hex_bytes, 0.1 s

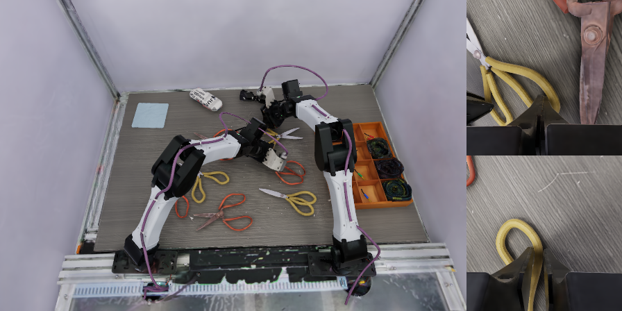R 99 932 708, -67 68 31, 51 12 85, 10. L 89 937 584, 56 79 26, -44 55 -71, 0. Camera 955, -3 86 51, 100 3 0

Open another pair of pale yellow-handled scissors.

800800800800800800FFF800800800800800800FF2
